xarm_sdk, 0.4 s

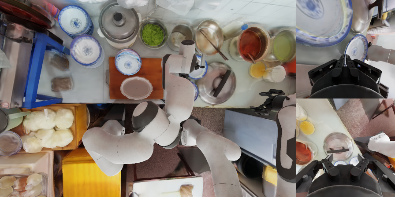R 255 -508 350, -1 0 -100, -82 57 1, 85. L 362 -208 49, -60 -27 -75, -68 -32 66, 5. Camera 318 185 969, -9 -14 -99, 2 -99 14
right.set_servo_cartesian([254.9, -507.9, 350.0, 179.6, -0.2, -125.0])
right.set_gripper_position(849)
left.set_servo_cartesian([362.4, -208.1, 48.8, 138.9, 0.1, -65.2])
left.set_gripper_position(46)

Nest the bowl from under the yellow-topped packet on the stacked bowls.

right.set_servo_cartesian([254.7, -508.1, 350.0, 179.6, -0.3, -125.0])
left.set_servo_cartesian([369.5, -196.8, 98.2, 139.1, 0.3, -68.9])
left.set_gripper_position(0)
